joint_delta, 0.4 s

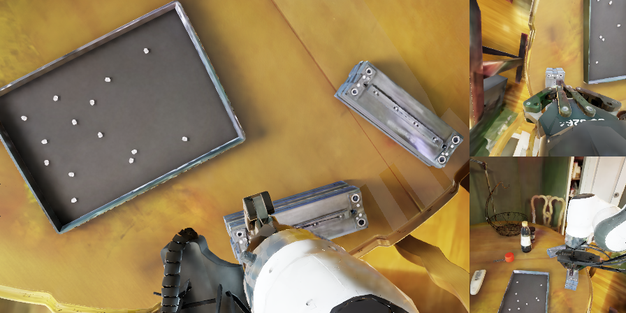R joints 5 12 8 -145 -5 155 89, 433 104 88, -5 -1 -100, 96 29 -5, 5. Camera 583 223 681, -9 -15 -98, 2 -99 15

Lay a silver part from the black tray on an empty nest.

R497487493460489551499495
